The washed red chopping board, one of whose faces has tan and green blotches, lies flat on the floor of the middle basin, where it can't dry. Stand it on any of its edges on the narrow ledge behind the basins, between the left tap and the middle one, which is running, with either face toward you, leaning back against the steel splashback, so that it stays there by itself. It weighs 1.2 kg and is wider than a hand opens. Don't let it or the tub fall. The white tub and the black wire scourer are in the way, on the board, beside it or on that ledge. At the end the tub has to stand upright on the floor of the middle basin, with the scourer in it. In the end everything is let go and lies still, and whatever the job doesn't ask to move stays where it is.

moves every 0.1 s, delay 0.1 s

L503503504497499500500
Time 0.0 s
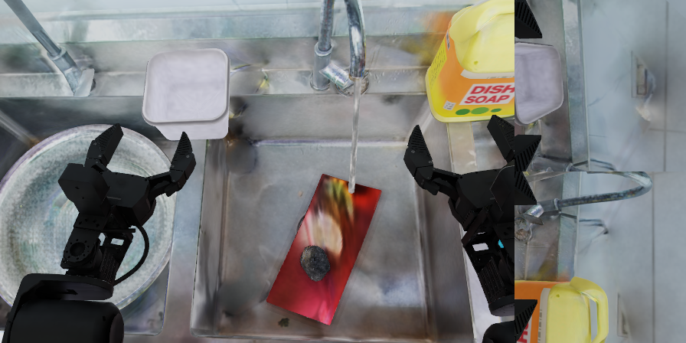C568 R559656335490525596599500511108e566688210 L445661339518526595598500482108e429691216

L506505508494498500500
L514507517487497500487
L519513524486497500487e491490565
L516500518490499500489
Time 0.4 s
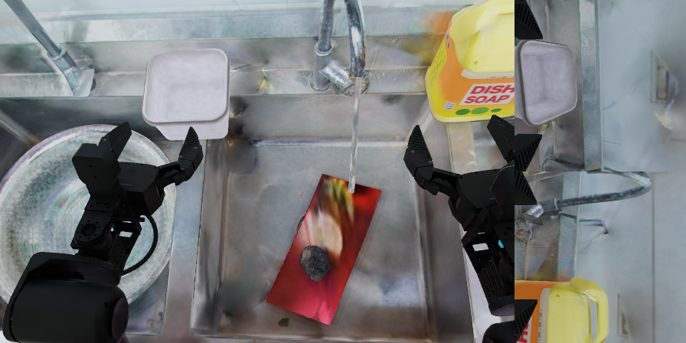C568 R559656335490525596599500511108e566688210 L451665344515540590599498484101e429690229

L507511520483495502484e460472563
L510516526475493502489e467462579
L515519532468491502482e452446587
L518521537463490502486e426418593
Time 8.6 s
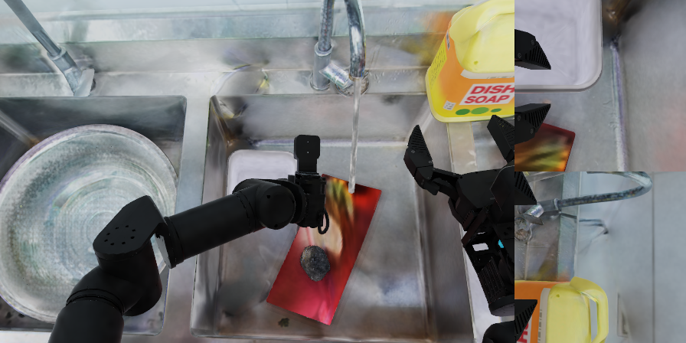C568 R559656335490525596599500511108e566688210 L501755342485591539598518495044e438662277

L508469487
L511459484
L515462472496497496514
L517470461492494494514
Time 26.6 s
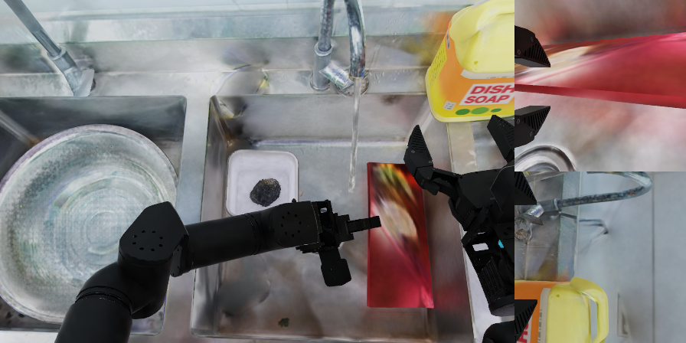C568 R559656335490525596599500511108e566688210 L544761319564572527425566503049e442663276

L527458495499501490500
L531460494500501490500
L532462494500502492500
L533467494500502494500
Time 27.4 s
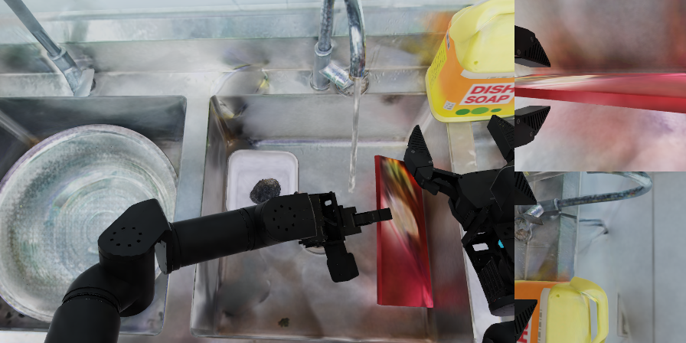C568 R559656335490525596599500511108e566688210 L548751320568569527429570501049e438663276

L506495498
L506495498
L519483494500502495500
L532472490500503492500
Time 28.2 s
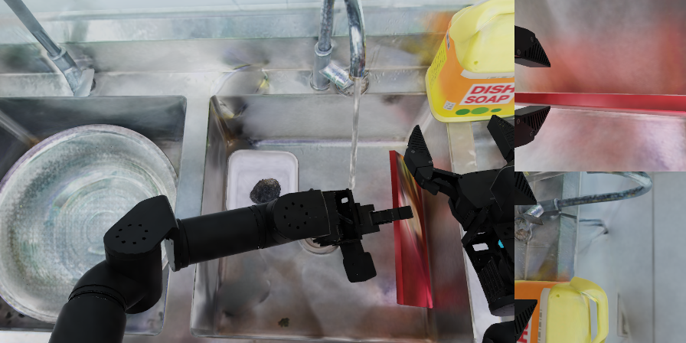C568 R559656335490525596599500511108e566688210 L558742318572565526432574503048e442661277

L502517496500500509481
L499516497500500509485
L500509498500501505461
L502502498500501501467
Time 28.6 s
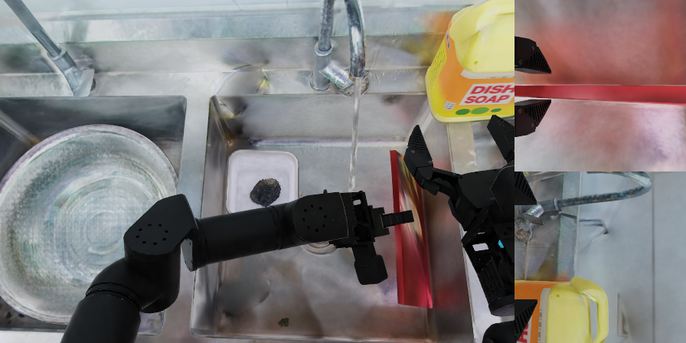C568 R559656335490525596599500511108e566688210 L559747317564573526424565503028e448661277

L501500498500500500478
L502498497500500499480
L503498497500500499480
L503498498500501499481
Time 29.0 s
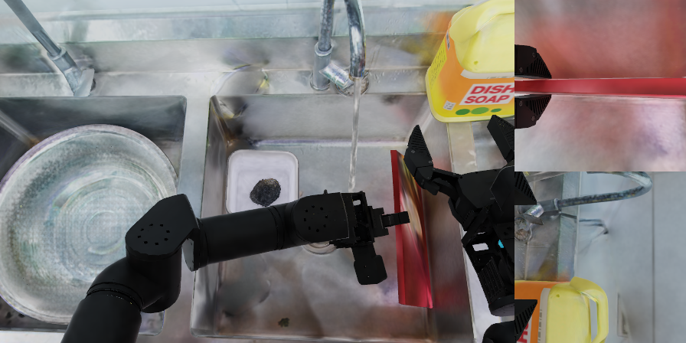C568 R559656335490525596599500511108e566688210 L558748317562574526423564503020e448661277

L502495498
L500492498
L494486499e485502500
L490480501e479500501
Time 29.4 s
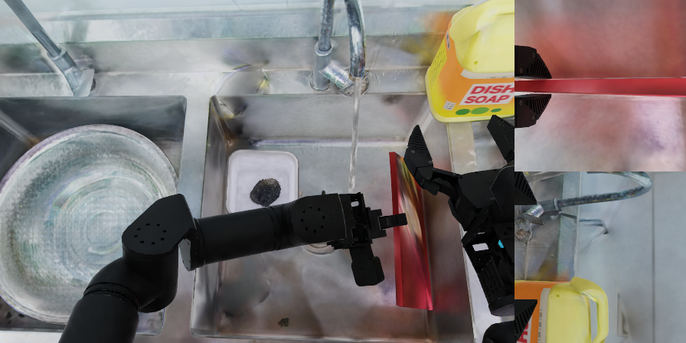C568 R559656335490525596599500511108e566688210 L557748316562574525423563504019e446661277

L492479503
L497481501
L502485502
L503490504
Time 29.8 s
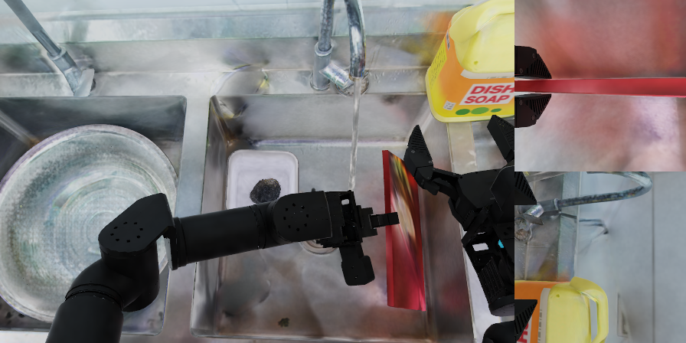C568 R559656335490525596599500511108e566688210 L552743316562574525423564504018e439660278

L504492504
L504492503
L505492503
L505492503
L504494503
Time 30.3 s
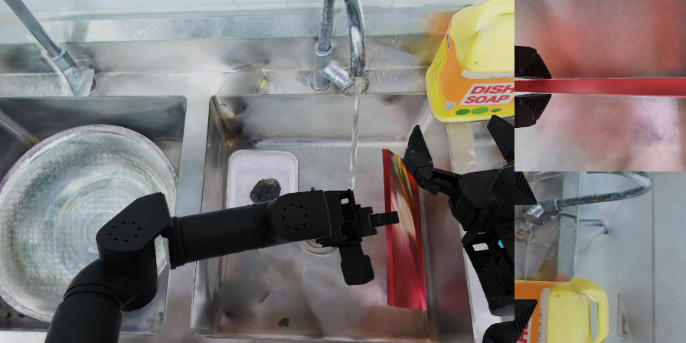C568 R559656335490525596599500511108e566688210 L552742317563574526423564504018e439660278

L503496501
L502498499
L502499499
hold
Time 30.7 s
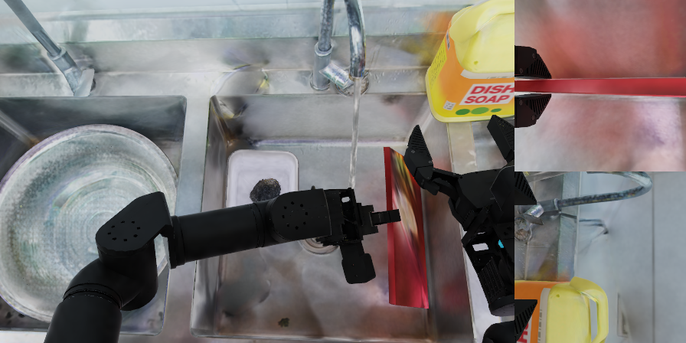C568 R559656335490525596599500511108e566688210 L553741317563573526424565504018e439660278

hold
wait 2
L498498501500499503490
L496496501500498505490
L495490501500497509490
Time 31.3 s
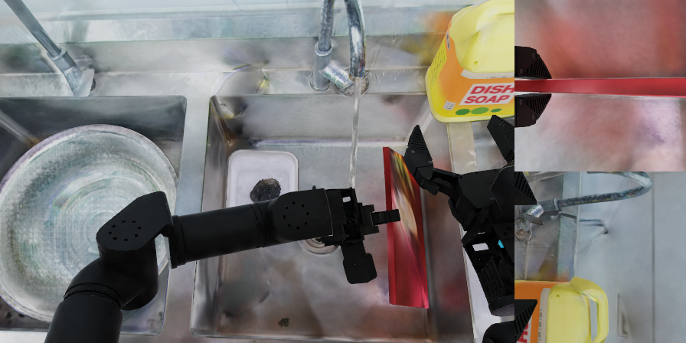C568 R559656335490525596599500511108e566688210 L552741317560576527421562502018e440659279

L493486500500497512490
L487478500499493513490
L481473501498489513490
L472465501498484513490
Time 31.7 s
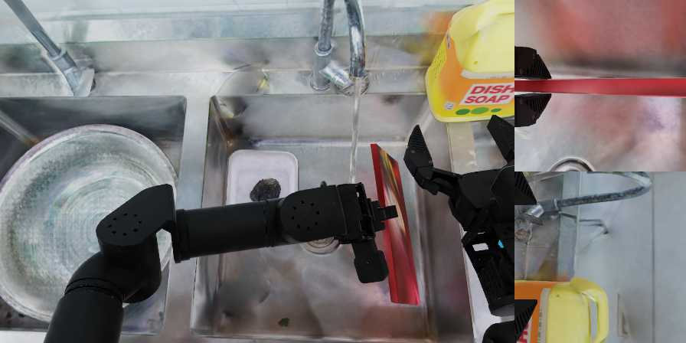C568 R559656335490525596599500511108e566688210 L547735318544585530412547494017e441656281

L464459500497480513490
L462458500497479512490
L464459500497480510490
L463459502498481508490
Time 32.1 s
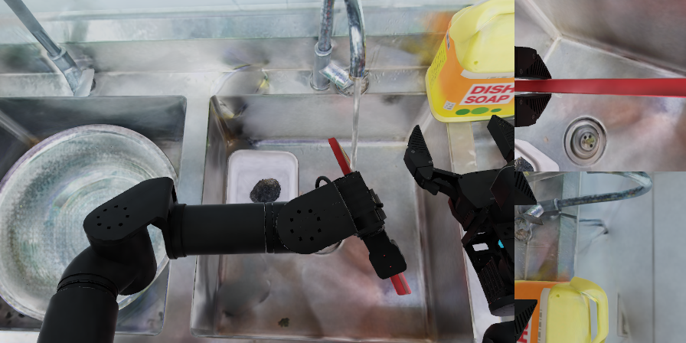C568 R559656335490525596599500511108e566688210 L532720317517592534411529466017e439652283

L461459504499481507490
L462458506500482505490
L462458507500482503490
L460456509500482502490e483465512
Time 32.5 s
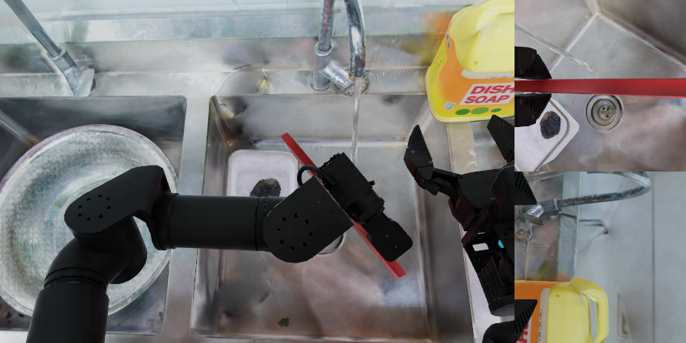C568 R559656335490525596599500511108e566688210 L516701319499594534423520439017e435643287

L458454510501482501490e480456513
L456453512502482502490
L456456512502481502490
L453463518502482502490
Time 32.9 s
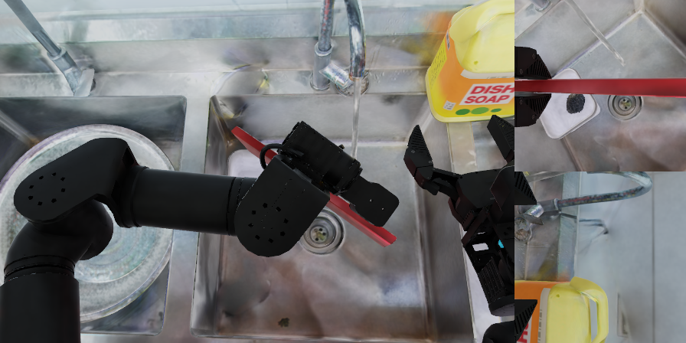C568 R559656335490525596599500511108e566688210 L500683322490595531443520421017e427628290

L451469524502482501490
L448482530502482501490
L447489534502482501490
L445495538501482501490e478483493
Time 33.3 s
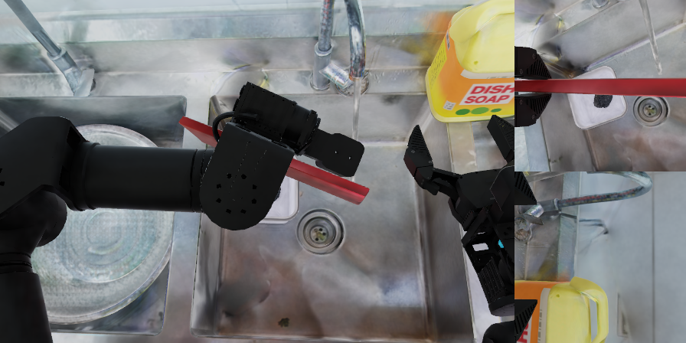C568 R559656335490525596599500511108e566688210 L482674332482594530462522410017e419616289

L446498540501482501490e482483493
L450497542502484501490
L454500543502485501490
L462504544501488501490
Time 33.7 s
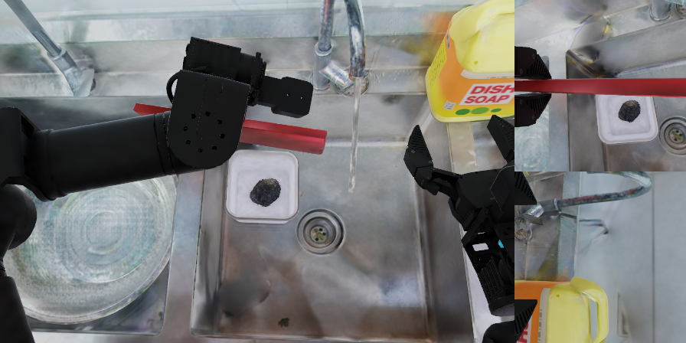C568 R559656335490525596599500511108e566688210 L465674349476593528482524404017e415612288

L468507548501490500490e510496503
L476509550501492500490e519497506
L477506552501493502490
L480507548501494501490
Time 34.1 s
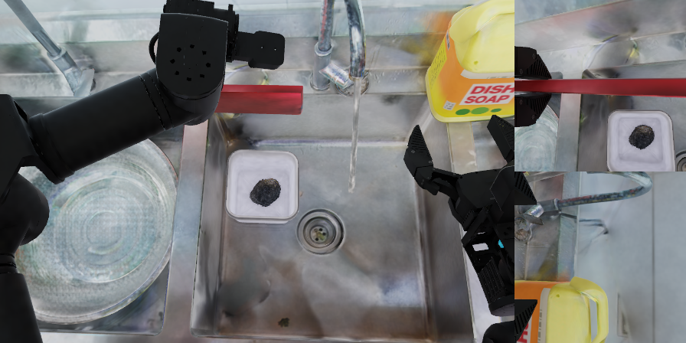C568 R559656335490525596599500511108e566688210 L458677366475593527490525404017e420613289

L482509539500494501490
L485506527500496501490
L487504517500497501490
L489502507
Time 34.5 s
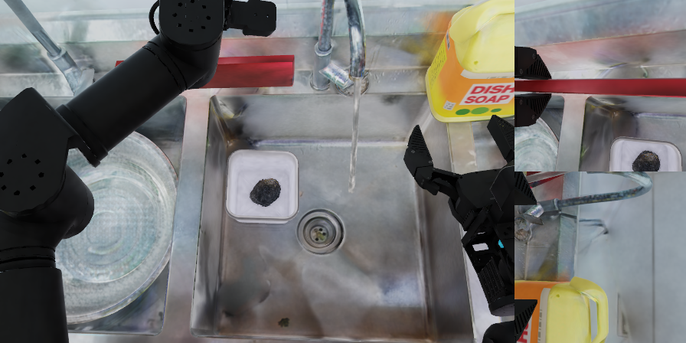C568 R559656335490525596599500511108e566688210 L455679380474593526495526404017e431615292

L491501502
L493500500
L493500500
L493500500
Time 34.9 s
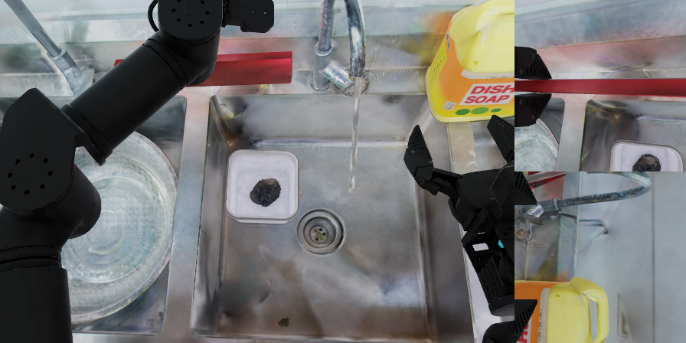C568 R559656335490525596599500511108e566688210 L454680381473593526496526403017e432616292

L494500500
L495500500
L496499500
L498499500
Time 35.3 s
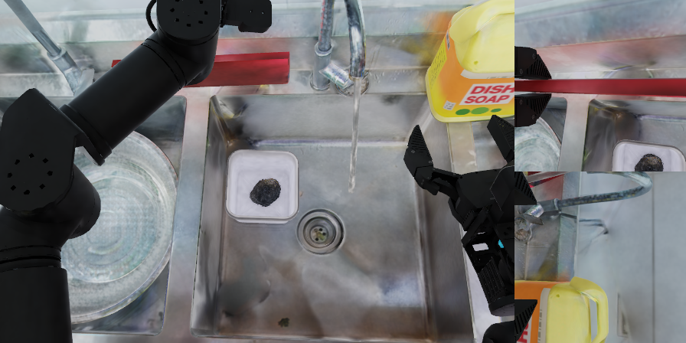C568 R559656335490525596599500511108e566688210 L453680381472593526496526403017e432616292

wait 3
L500504501
L500510501
L500514501
L502515501
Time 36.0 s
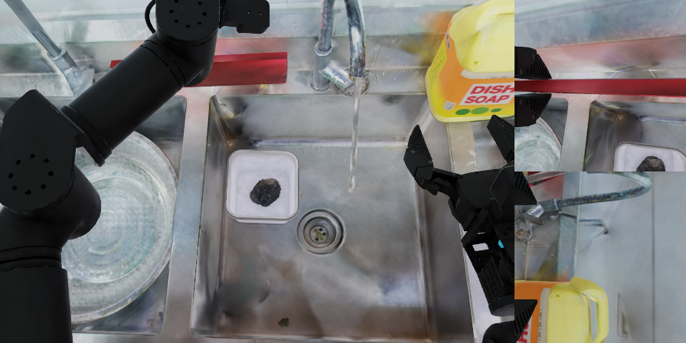C568 R559656335490525596599500511108e566688210 L452682382472592526496526403017e433617292

L504513504499500500514
L504512505
L503508508502500499514
L502510508502500499507
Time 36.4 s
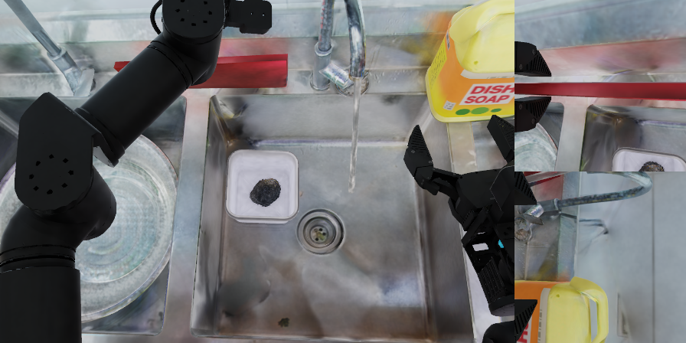C568 R559656335490525596599500511108e566688210 L453684386472592529496529404029e437619292

L502507509503500499507
L503504511505500500505
L503504511505500500508
L503506511505500499506
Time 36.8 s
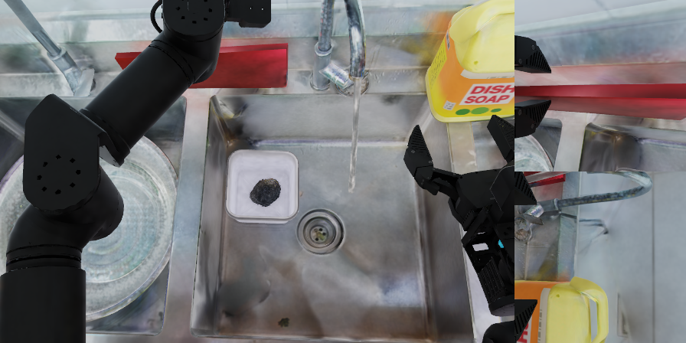C568 R559656335490525596599500511108e566688210 L453682392472589537496537407036e438619292

L502507511506500499509
L502507511506500499506
L503504508505500499507
L502500505504500499505
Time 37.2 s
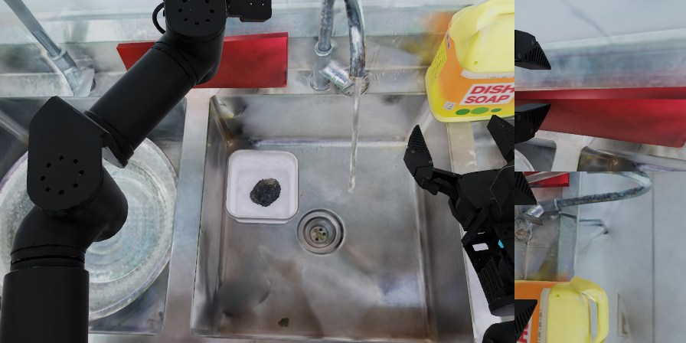C568 R559656335490525596599500511108e566688210 L453681398473585546496547412044e438620292

L502489496503500500500
L502479489503500500500
L502478477
L501484466500501499500
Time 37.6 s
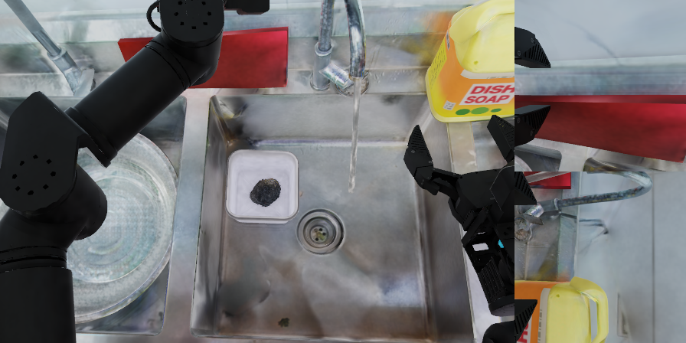C568 R559656335490525596599500511108e566688210 L452670396472581552498553415048e429617291

L499490454e455497490
L499495446e456498487
L499498444498502500500
L498497446498502500500
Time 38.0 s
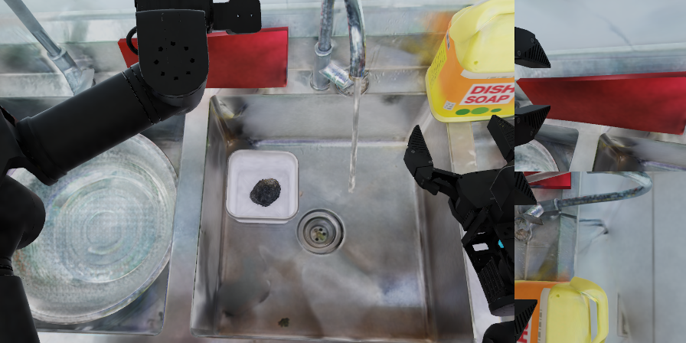C568 R559656335490525596599500511108e566688210 L449663377472580553498555416048e413613287

L499501460498502500500
L499504473
L500507484497501500500
L500508492
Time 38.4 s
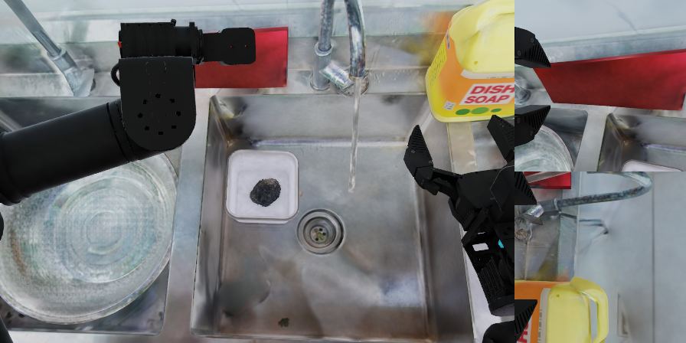C568 R559656335490525596599500511108e566688210 L448661367474580554497555416048e405610284

L500509495
L501510495
L501510495
L501509495
L501507496
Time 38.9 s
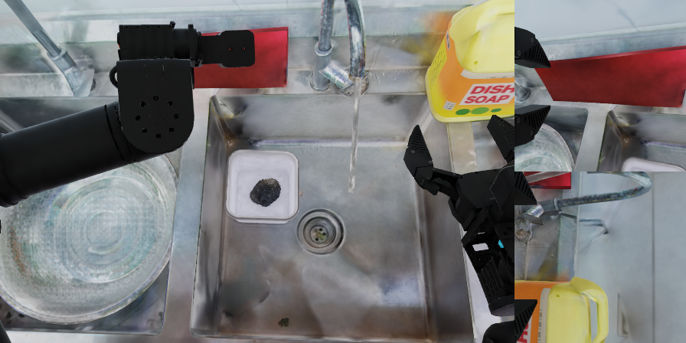C568 R559656335490525596599500511108e566688210 L448662366474581552497554416048e405610284

L500505498
L500503499
hold
hold
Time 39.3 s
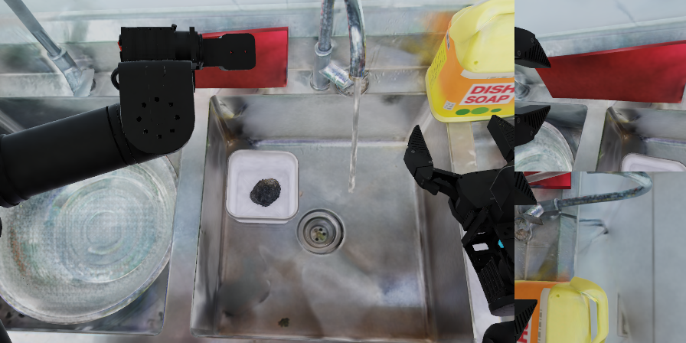C568 R559656335490525596599500511108e566688210 L448663366474581552497553415048e405611284

hold
hold
hold
hold
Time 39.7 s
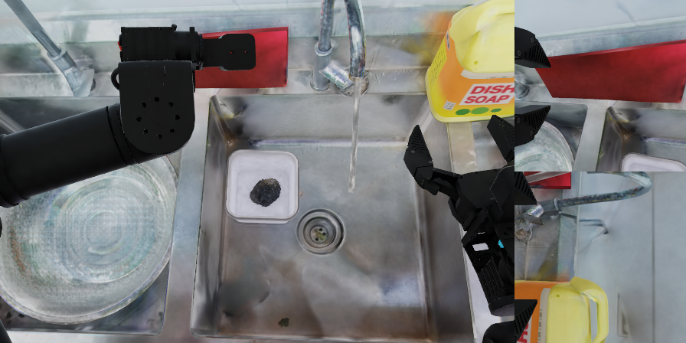C568 R559656335490525596599500511108e566688210 L448663366474581552497553415048e405611284

hold
hold
hold
hold
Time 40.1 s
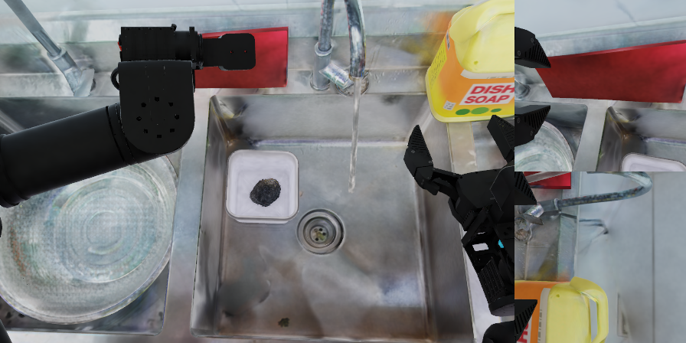C568 R559656335490525596599500511108e566688210 L448663366474581552497553415048e405611284

hold
hold
hold
hold
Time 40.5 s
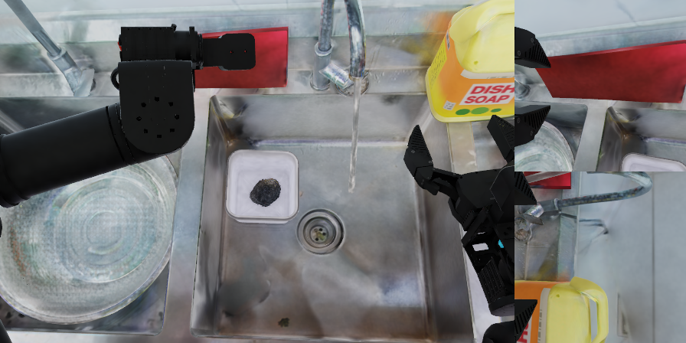C568 R559656335490525596599500511108e566688210 L448663366474581552497553415048e405611284

done
